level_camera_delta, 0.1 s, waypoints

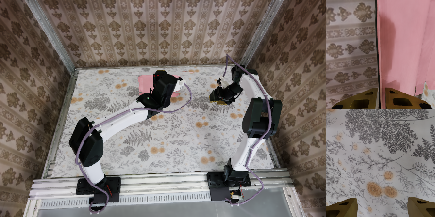R 290 815 540, -42 90 7, 91 42 3, 43. L -5 626 565, -6 22 97, -2 97 -22, 2. Camera 935, 1 86 52, 100 -1 0

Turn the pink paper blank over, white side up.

R500501500500500500501 L506502501499501499498
